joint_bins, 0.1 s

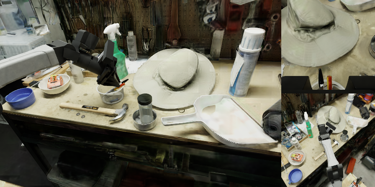R joints -28 143 144 -43 25 44, 534 -337 79, 38 -68 -62, -92 -24 -30, 20. Camera -35 -620 468, 77 25 -58, 26 -96 -8

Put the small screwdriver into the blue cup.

128 129 130 126 128 128 67
